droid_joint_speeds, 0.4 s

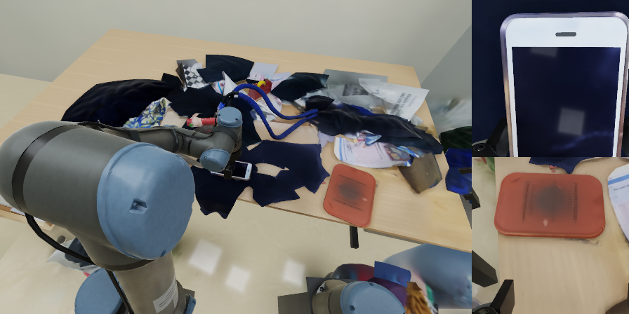R joints -138 -103 -96 -92 123 235, 330 -657 217, 20 58 -79, 94 -34 -1, 87. L joints -105 -110 -117 -43 90 -97, 459 41 22, 0 0 -100, 99 -15 0, 83. Camera 1 -1 806, 55 3 -83, 5 -100 0

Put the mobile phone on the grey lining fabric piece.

[0.00, 0.00, 0.00, 0.00, 0.00, 0.00, 0.00, 0.00, -0.01, 0.00, 0.00, 0.00, 0.00, 0.23]
